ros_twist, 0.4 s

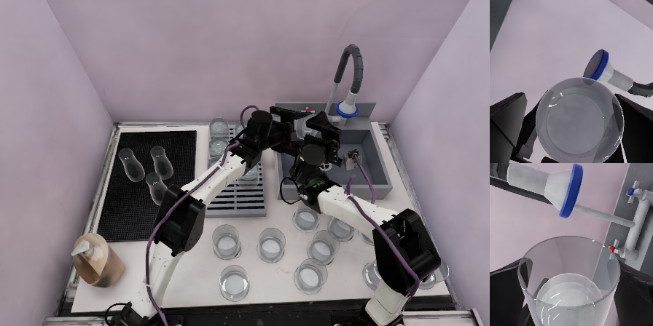R 492 -197 290, 77 -63 5, -16 -27 -95, 77. L 516 -151 260, 58 -79 -22, 47 10 88, 85. Camera -85 46 934, 57 -1 -82, 0 -100 1

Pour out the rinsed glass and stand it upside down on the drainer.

right_twist: {linear: {x: -0.001, y: -0.001, z: -0.001}, angular: {x: -0.01, y: 0.01, z: -0.02}}
right_gripper: {position: 0.035}
left_twist: {linear: {x: 0.002, y: 0.002, z: -0.001}, angular: {x: 0.00, y: 0.00, z: 0.00}}
left_gripper: {position: 0.085}
